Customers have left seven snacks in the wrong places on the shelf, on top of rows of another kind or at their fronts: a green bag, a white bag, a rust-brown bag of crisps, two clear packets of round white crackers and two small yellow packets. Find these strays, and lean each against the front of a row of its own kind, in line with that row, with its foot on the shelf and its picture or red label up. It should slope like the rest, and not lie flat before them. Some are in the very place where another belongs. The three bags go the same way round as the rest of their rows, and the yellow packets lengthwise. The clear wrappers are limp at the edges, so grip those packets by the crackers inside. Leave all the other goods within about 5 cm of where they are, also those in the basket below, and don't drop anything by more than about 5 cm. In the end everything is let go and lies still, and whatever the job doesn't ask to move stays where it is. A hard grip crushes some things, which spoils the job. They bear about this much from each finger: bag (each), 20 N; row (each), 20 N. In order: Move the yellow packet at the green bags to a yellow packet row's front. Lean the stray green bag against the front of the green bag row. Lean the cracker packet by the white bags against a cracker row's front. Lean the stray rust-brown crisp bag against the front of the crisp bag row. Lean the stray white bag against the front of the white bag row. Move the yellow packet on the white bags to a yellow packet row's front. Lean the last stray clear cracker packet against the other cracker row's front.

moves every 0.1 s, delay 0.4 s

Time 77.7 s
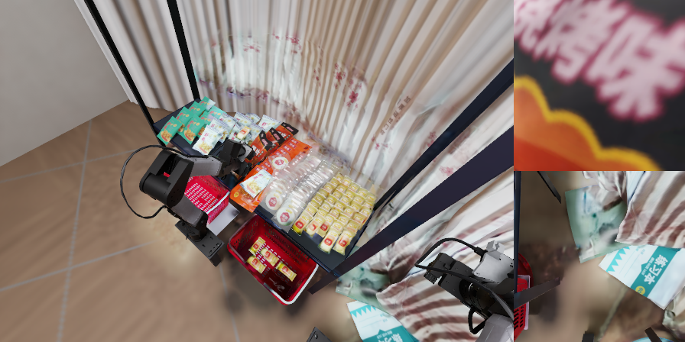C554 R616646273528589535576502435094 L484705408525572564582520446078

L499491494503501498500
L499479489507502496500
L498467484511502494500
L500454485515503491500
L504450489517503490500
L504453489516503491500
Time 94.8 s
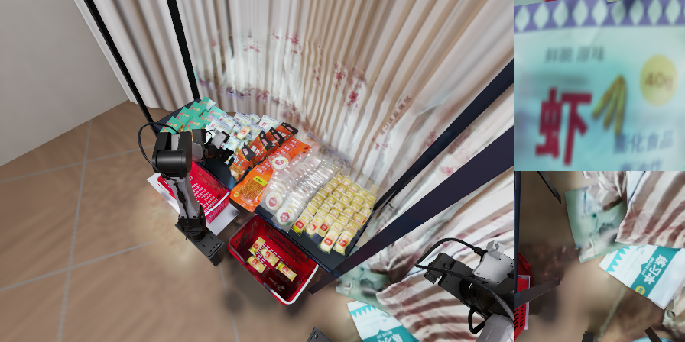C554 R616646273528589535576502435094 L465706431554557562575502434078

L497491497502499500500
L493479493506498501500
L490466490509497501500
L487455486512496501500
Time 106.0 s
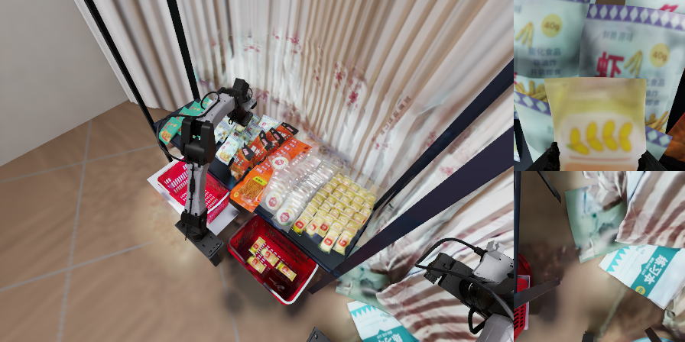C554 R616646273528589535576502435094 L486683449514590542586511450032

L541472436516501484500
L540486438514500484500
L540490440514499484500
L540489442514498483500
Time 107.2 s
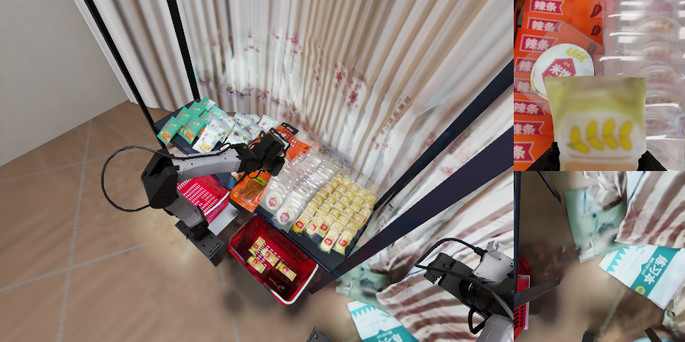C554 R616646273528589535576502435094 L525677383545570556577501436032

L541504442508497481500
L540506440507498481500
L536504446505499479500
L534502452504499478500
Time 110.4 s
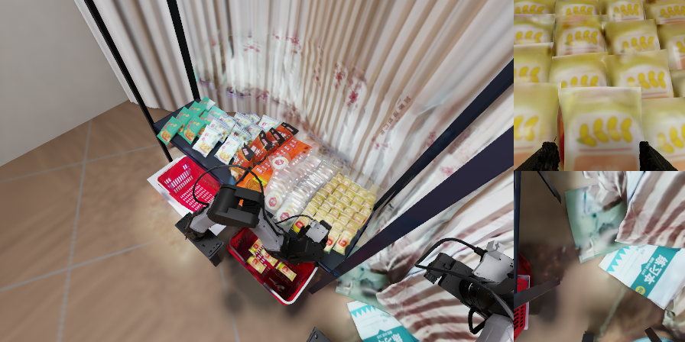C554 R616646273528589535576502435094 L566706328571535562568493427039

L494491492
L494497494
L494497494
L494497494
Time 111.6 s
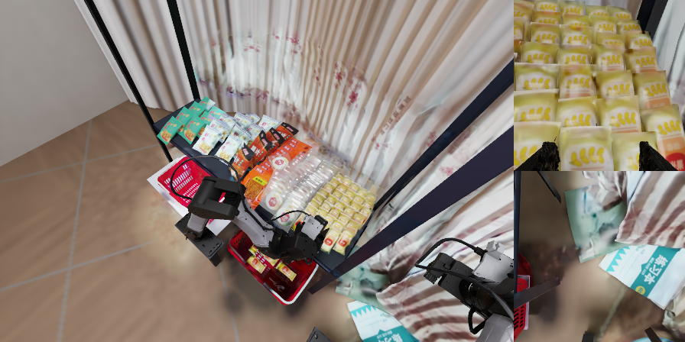C554 R616646273528589535576502435094 L562692326576529559564484425039

hold
L496501507501507509517
L491501515502513518517
L488495523502516522525
L488490530502516523517
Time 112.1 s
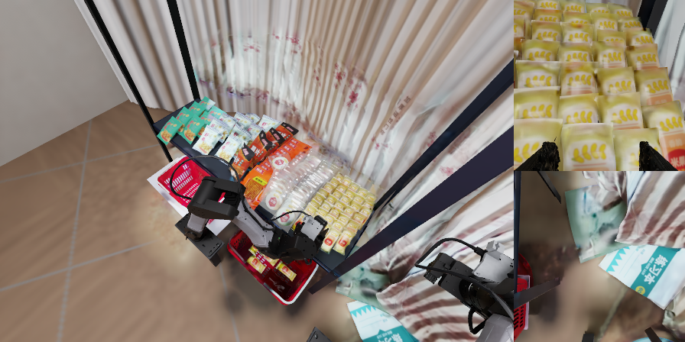C554 R616646273528589535576502435094 L562692325575529559564485425039

L486495531502518525518
L484502530502520527510
L483504531502521527515
L485501532501521526511
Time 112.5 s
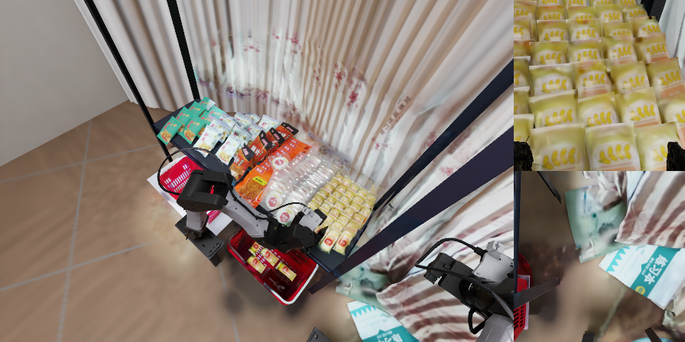C554 R616646273528589535576502435094 L559689331576538553559492420067

L487496531501522524506
L488493532501522523500
L486495532501522523500
L485496532500522523500
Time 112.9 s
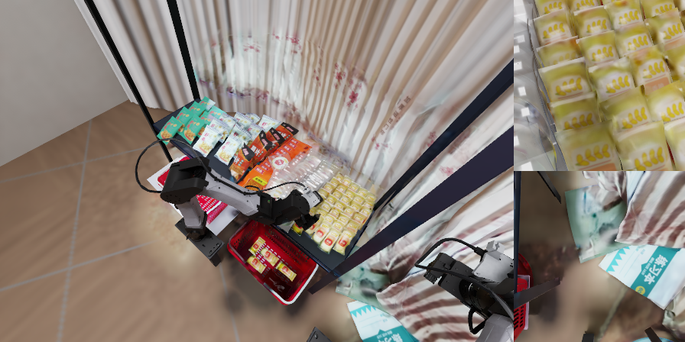C554 R616646273528589535576502435094 L552688345570556544549506413088

L485498532500522523500
L485502532499522524500
L484510532499521526500
L482515532498521526500
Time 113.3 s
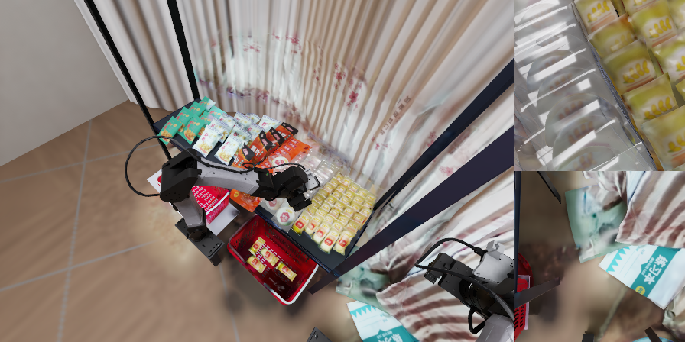C554 R616646273528589535576502435094 L547686359561571536535517408091

L481514532498521526500
L481513533498520526500
L481512534497520526500
L479514534497520526500
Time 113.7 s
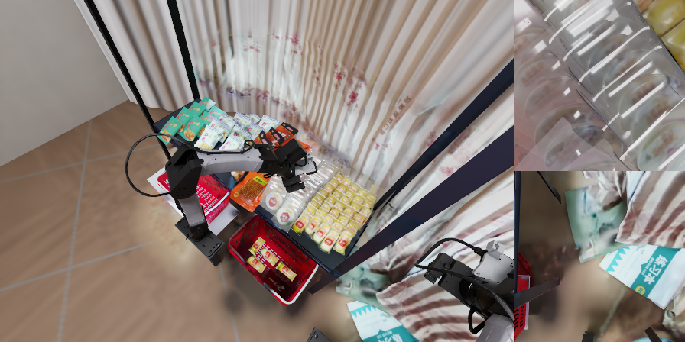C554 R616646273528589535576502435094 L542683373550582529517524404091

L477516536496520527500
L475518536496520527500
L476521539497519527500
L475525541497518527500
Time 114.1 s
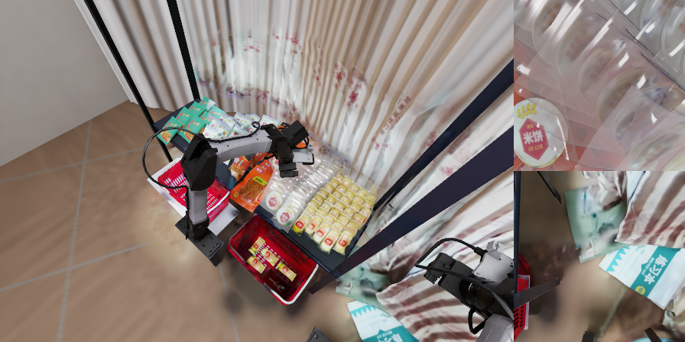C554 R616646273528589535576502435094 L538683387534591525497527404091

L479531538497514525500
L482537533496511522500
L484540519494508518500
L486540509493506515500
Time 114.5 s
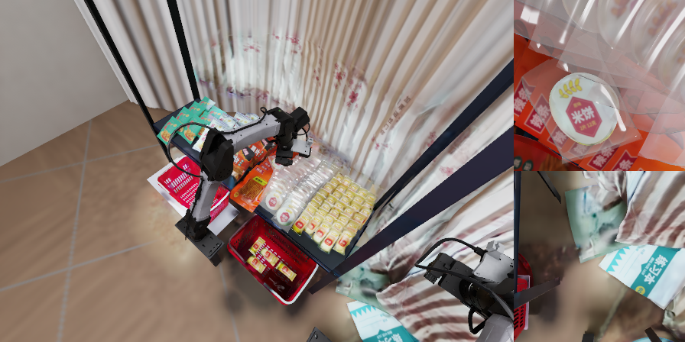C554 R616646273528589535576502435094 L534684401518596521477525406091

L488529502494504511500
L491520501495502508500
L492513502497501506500
L493512502497501505500
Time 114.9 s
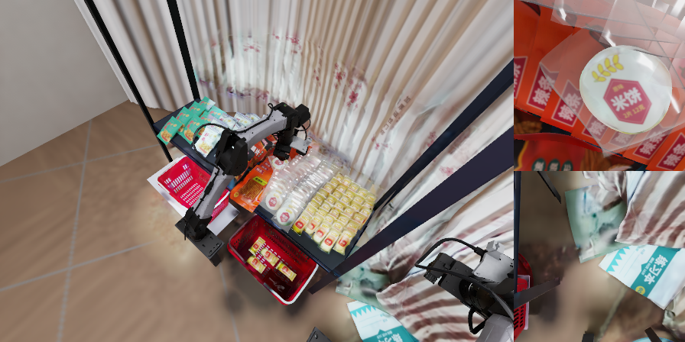C554 R616646273528589535576502435094 L532692412504598519464520409091

L493514502496501505500
L493514501496501505500
L494513501497500504500
L494509500498500503500
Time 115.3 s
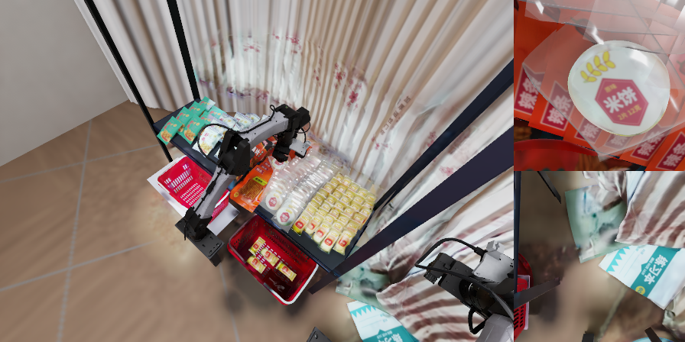C554 R616646273528589535576502435094 L531695412501598518462517409091

L497504500
L498502499
L499502499
L499502499
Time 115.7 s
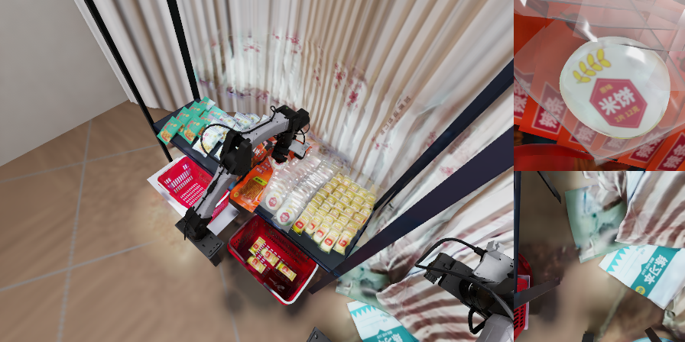C554 R616646273528589535576502435094 L530698412498599515461513409091

L499502499
L499502499
L499502499
hold
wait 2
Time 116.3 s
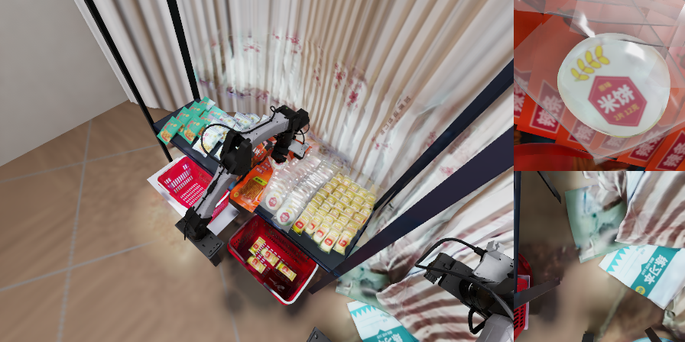C554 R616646273528589535576502435094 L529698412497599515461513409091

L501498501
L502512501499499500500
L502525501497499501500
L502535501496499502500
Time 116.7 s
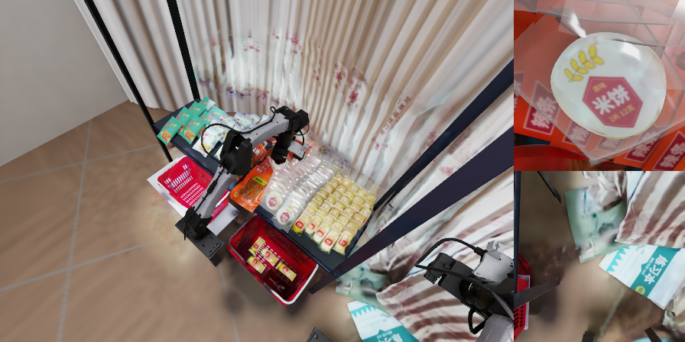C554 R616646273528589535576502435094 L529699412496599514460512409091

L502540503495499503500
L502535504496498502500
L502527505497498501500
L504514505
L505505505
L507501504501500497495
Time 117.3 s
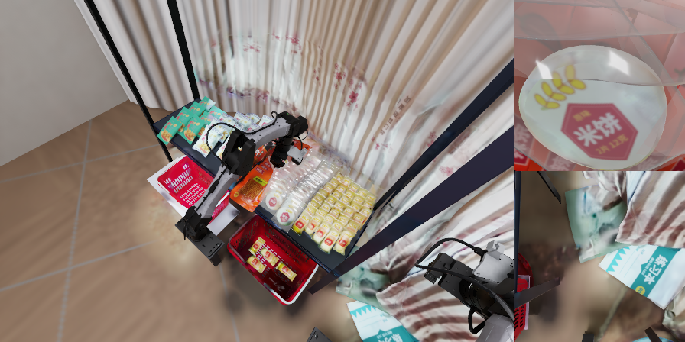C554 R616646273528589535576502435094 L527708411491599509460505408091

L507500504501500497495
L507500504501499497495
L507500504501499497495
L507500504501499497495
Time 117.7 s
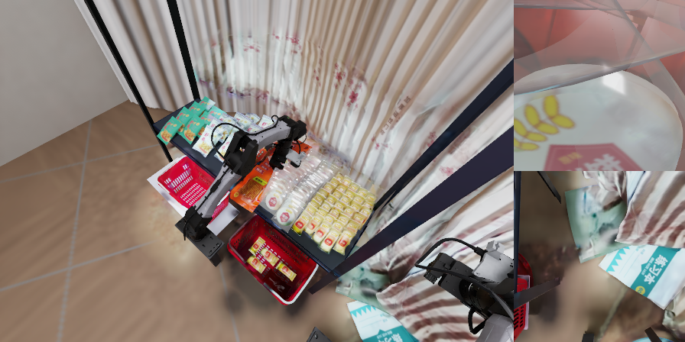C554 R616646273528589535576502435094 L526714412488599507461502408091

L506500503501500498495
L504501502500500498495
L503501501500500499495
L502501500500500499495
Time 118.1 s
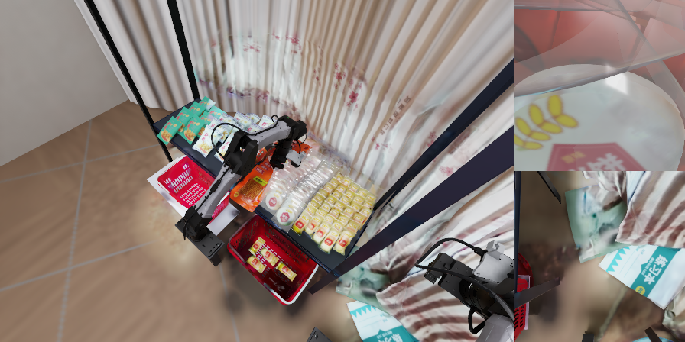C554 R616646273528589535576502435094 L527713412489599507461502408083

L502501499500500499495
L500500498499500500495
L499500497499500500495
L499500497
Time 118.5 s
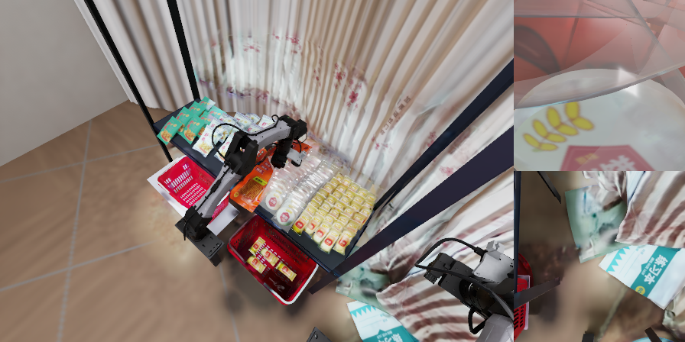C554 R616646273528589535576502435094 L528713413490599508461504408077

L499500497
L499500497
L499500497
L499487497501500499500
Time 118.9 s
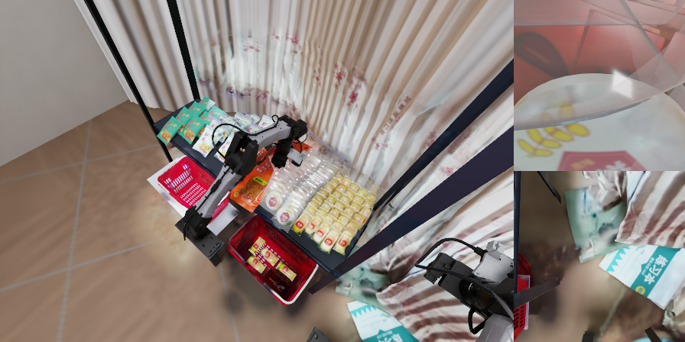C554 R616646273528589535576502435094 L528714413491599509461504408072

L499474497503500497500
L500463497504500495500
L501451497506500493500
L502453499506500493500
L501461499505500495500
L499473499504500497500
L499480498503500498500
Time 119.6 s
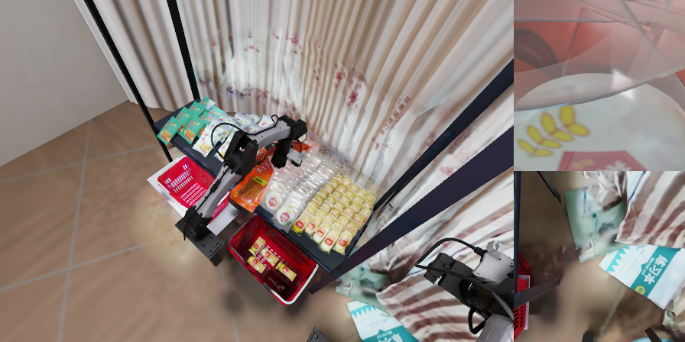C554 R616646273528589535576502435094 L528712413492599509461505408072

L498481498
L499479499503500498500
L500480501503500498500
L500485501
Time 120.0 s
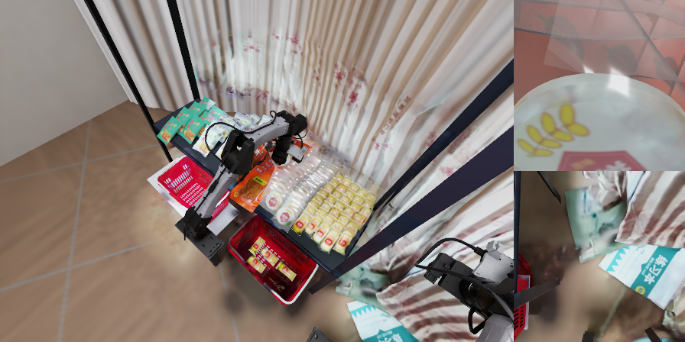C554 R616646273528589535576502435094 L529706413495599511462509408072

L499492500
L499496501
L499497502
L500497502
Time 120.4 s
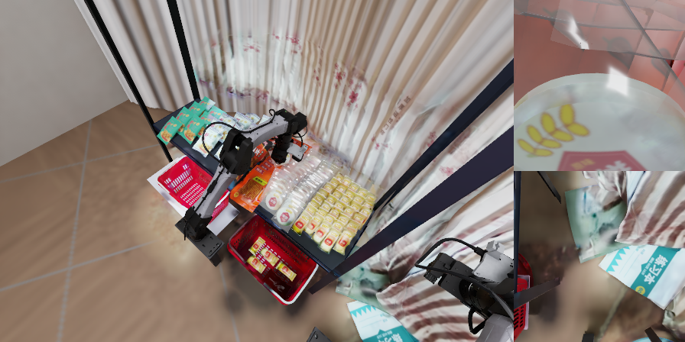C554 R616646273528589535576502435094 L528703413497599513462511408072

L500499502
hold
hold
L502492494502494494500
